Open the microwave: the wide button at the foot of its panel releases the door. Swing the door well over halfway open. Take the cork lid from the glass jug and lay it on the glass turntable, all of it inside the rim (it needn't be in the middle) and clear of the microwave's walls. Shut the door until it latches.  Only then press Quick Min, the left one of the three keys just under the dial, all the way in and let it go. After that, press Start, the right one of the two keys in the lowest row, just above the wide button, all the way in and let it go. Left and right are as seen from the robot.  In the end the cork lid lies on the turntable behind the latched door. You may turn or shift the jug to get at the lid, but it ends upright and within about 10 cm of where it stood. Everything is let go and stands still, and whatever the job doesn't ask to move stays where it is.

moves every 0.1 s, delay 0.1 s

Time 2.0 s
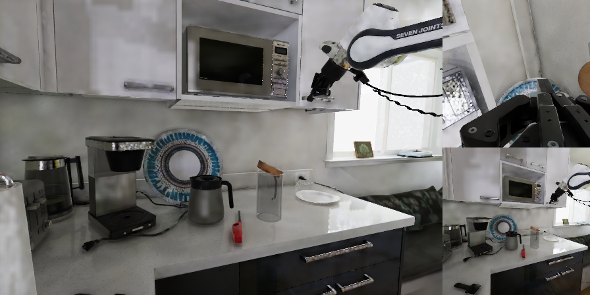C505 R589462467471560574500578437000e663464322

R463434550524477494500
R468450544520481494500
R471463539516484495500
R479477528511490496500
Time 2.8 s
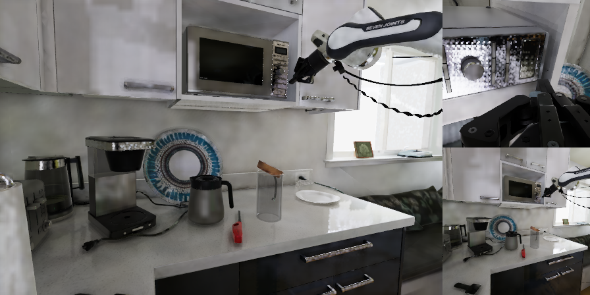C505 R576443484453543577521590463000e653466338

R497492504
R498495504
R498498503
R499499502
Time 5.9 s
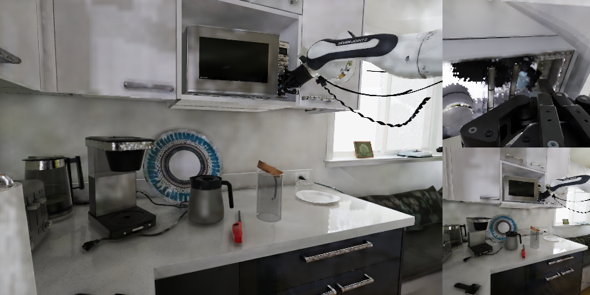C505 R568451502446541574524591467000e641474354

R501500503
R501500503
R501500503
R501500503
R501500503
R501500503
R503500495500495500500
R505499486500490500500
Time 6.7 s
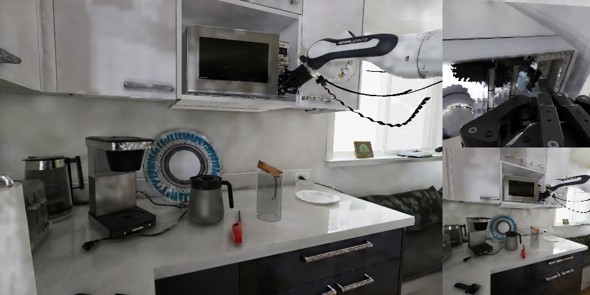C505 R568451502446541574524591467000e642474355

R500496483500484500500
R495494480500481500500
R489495480500482499500
R485499482500483499500
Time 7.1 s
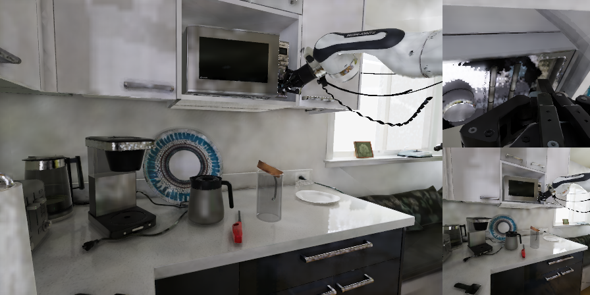C505 R568450500436540565528592471000e643474356

R480503486499489499500
R477507490499493499500
R480507488499497499500
R483505484
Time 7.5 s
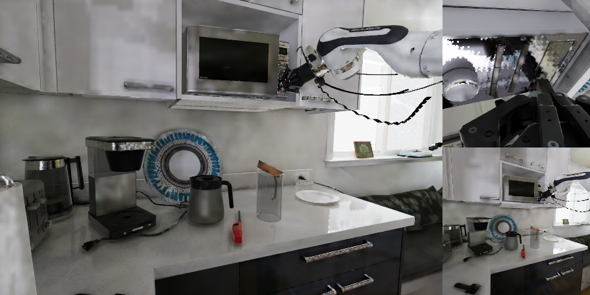C505 R564449497429540558531592475000e643474357

R491503476
R496503470
R502504454
R506506438
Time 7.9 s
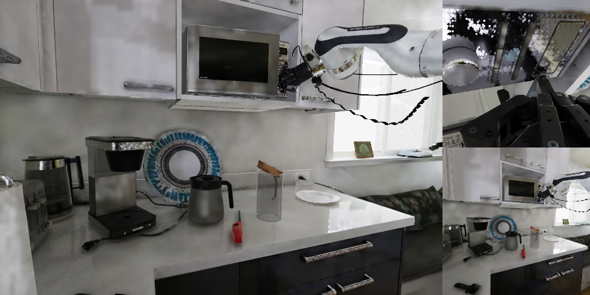C505 R560449494428539557531592476000e643474355

R506508422
R505511412
R500515402497501498500
R495518396497501499500
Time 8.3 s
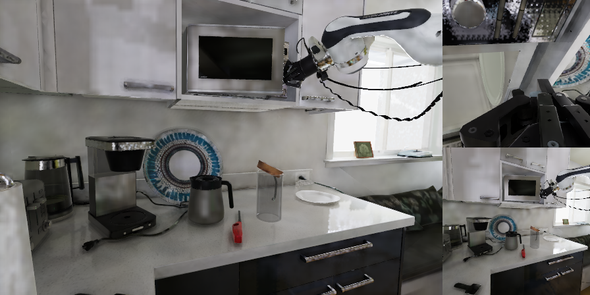C505 R560446480428538557531592477000e649468342

R486519392497501499500
R478519389497500499500
R468519387
R460519388
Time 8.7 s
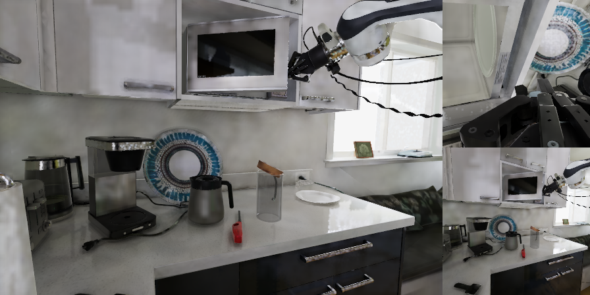C505 R559446456429540558532592476000e658464324

R451519392
R445518397
R438517406
R435516416
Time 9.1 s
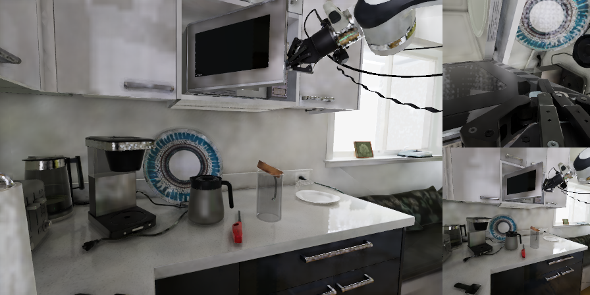C505 R548446426428541556533591475000e664465309

R437515433
R442515448500503501500
R458514465500504501500
R471509476500504501500
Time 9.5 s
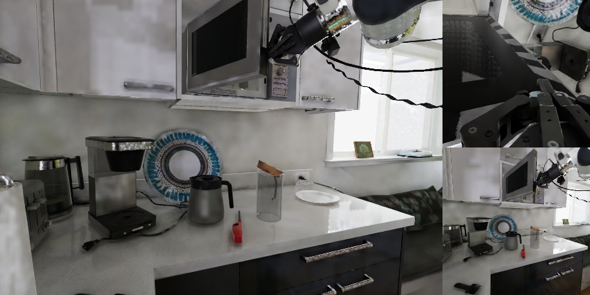C505 R528448404427542554533591475000e661466303

R485505488501504501500
R495503495501504501500
R500503498501503500500
R502503498501503500500
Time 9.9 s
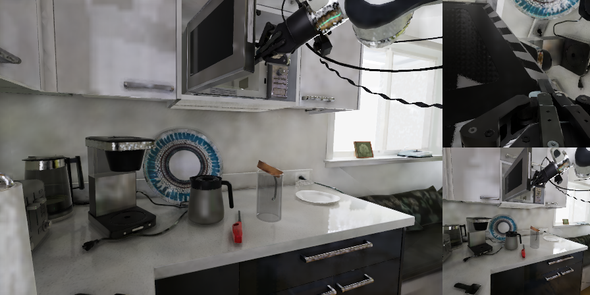C505 R522449400427542554533591474000e658466303

R502504497501503500500
R503504497501503500500
R502504496
R503504497
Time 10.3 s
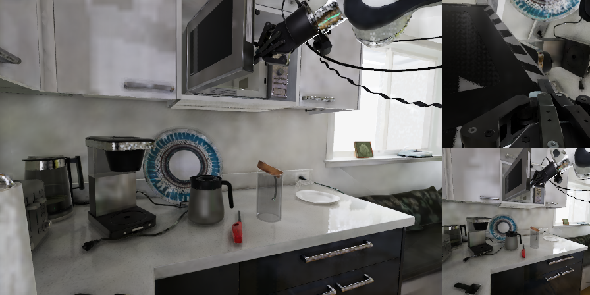C505 R521449400428542555532591474000e658466303

R504504498
R504504499
R504503499
R504502499
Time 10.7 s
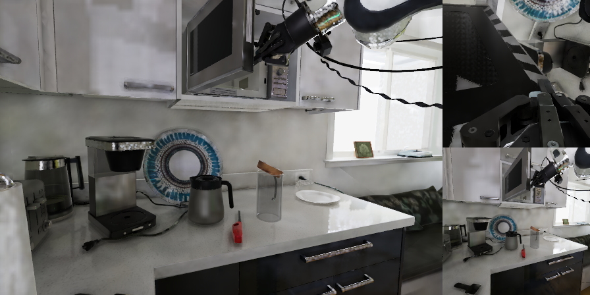C505 R521450399428541556532591474000e658466302

R503501499
R502500500
hold
hold
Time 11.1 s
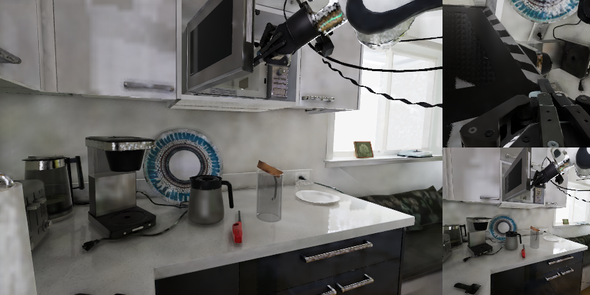C505 R522450399429541557532591474000e659466301

hold
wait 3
R510510508499501498540
R520520515497503496540
R524538528496508495540
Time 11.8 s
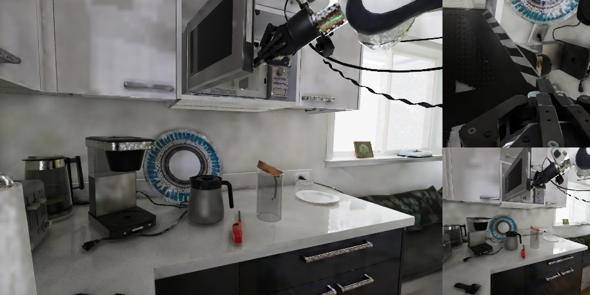C505 R523451400429541557532591473007e659466301

R524551535495513494538
R519565544495519494528
R514573550496523495519
R509571550497525498510
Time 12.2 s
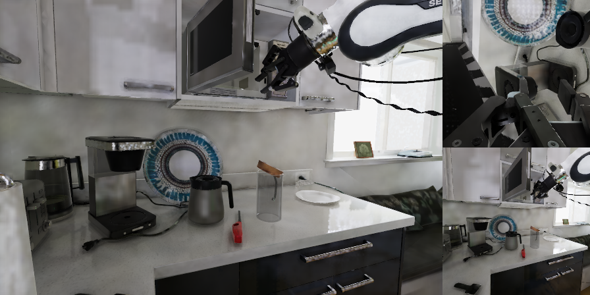C505 R530466412440548564532588464044e656467301

R505566548498525500500
R502555542500525502500
R501546537502526503500
R500539533504528505500
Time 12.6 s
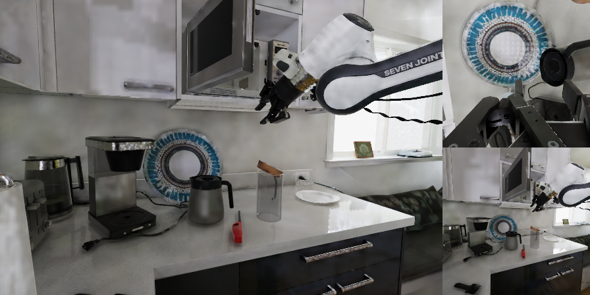C505 R533487427460551576523586454050e644468300

R500533530506530507500
R498529529510534509500
R496526528512537509500
R495528528514540509500
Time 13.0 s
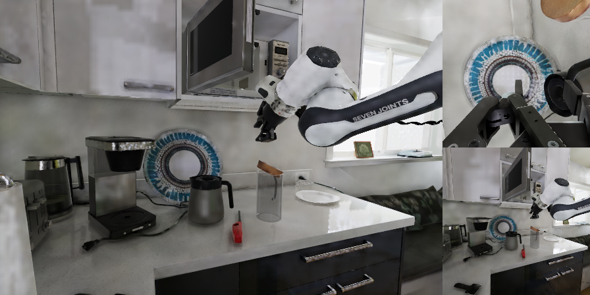C505 R533501437479547586502588452050e627475298

R494529527514542508500
R492530527515543509500
R490531527514543509500
R490532527513540509500
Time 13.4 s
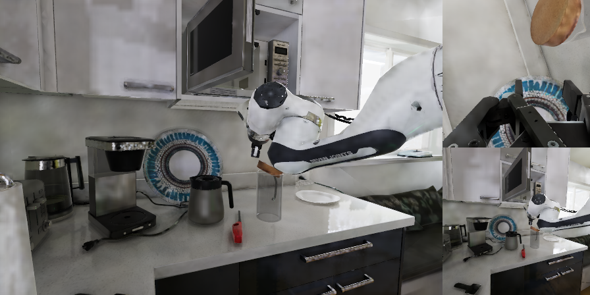C505 R534513445512538592476591466050e604492297

R490532526512537508500
R496529524509531507500
R501526521506527505500
R498514511503517504500
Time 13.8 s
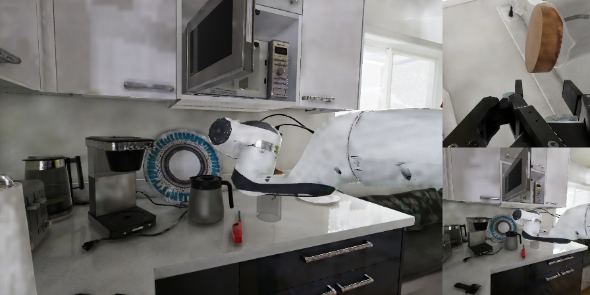C505 R537525454544529585461591489050e588511307

R492503502501509503500
R487496494499503503500
R486494489498501503500
R487495488498500503500
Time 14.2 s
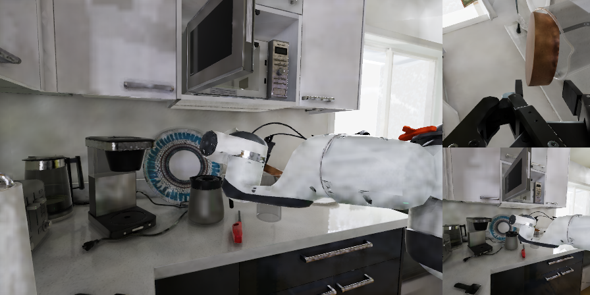C505 R539528459553526581460592497050e584518315

R488496490498500503500
R491496492498500503500
R494497496
R498497499
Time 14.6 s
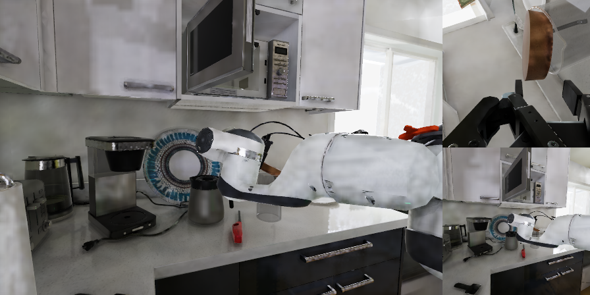C505 R536528456553528580458591496050e584518315

R501498502
R502499502
R501500501
hold
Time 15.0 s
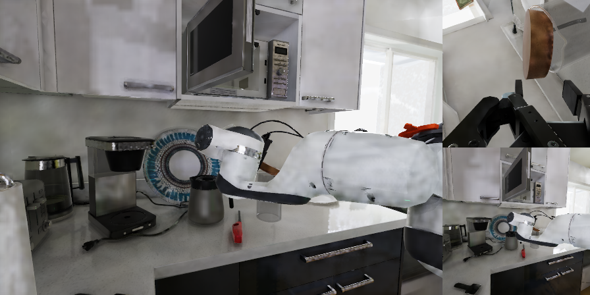C505 R536527456553529580456590496050e584518315

hold
hold
hold
R506505508501502499500
R512509517502505498500
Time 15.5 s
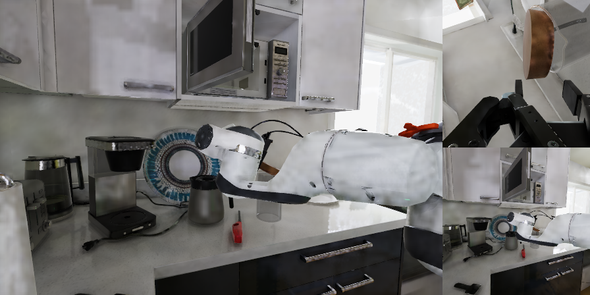C505 R536527456553529580457590496050e584518316

R517511523502506498500
R518511526503505499500
R514510523503503499500
R510508519503502499500
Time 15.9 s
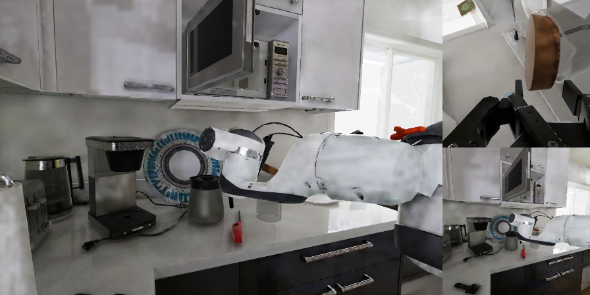C505 R541529461557529577457590497050e583518319

R505507516503500500500
R503506516503499500500
R504506516503499500500
R505506517503499500500
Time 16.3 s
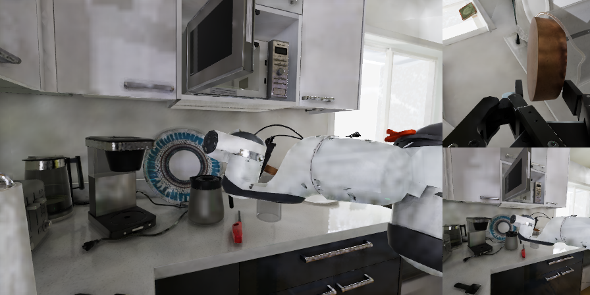C505 R545531465558529576458591498050e583519322

R503505514503498500500
R501505511503498500500
R499504506503498500460
R499504503503499500460
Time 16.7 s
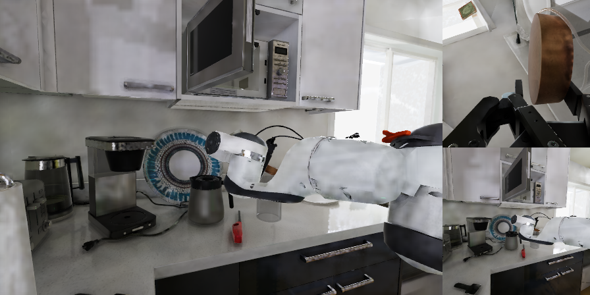C505 R546531468558529576457590498049e583520324

R499504503503499500460
R499503503503499500463
R499502503503499500469
R500502503503499500469
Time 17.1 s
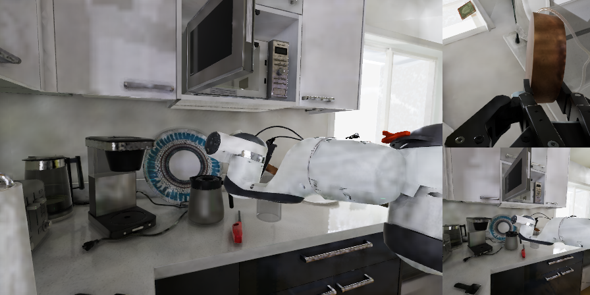C505 R545531468558529576457590498032e583520324

R500502503503499500469
R501501502
hold
hold
